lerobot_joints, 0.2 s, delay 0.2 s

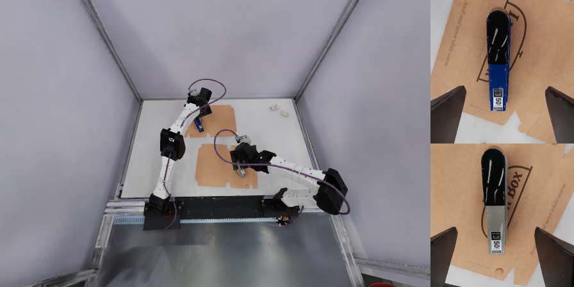R joints 48 72 46 -33 20 29, 217 -118 96, 56 15 -81, 25 -97 -1, 87. L joints -25 140 136 -58 -26 -43, 533 123 108, 57 23 -79, 41 -91 3, 87. Camera -140 39 951, 49 -1 -87, -3 -100 0
{"right_j1.pos": 48.2, "right_j2.pos": 72.0, "right_j3.pos": 46.3, "right_j4.pos": -33.1, "right_j5.pos": 20.1, "right_j6.pos": 28.8, "right_grip.pos": 95, "left_j1.pos": -25.5, "left_j2.pos": 140.2, "left_j3.pos": 136.5, "left_j4.pos": -58.4, "left_j5.pos": -26.2, "left_j6.pos": -42.8, "left_grip.pos": 95}

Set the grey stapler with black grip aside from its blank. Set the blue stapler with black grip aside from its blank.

{"right_j1.pos": 49.1, "right_j2.pos": 72.4, "right_j3.pos": 48.1, "right_j4.pos": -34.4, "right_j5.pos": 22.9, "right_j6.pos": 29.9, "right_grip.pos": 95, "left_j1.pos": -25.5, "left_j2.pos": 140.9, "left_j3.pos": 137.8, "left_j4.pos": -61.3, "left_j5.pos": -27.6, "left_j6.pos": -43.3, "left_grip.pos": 94}
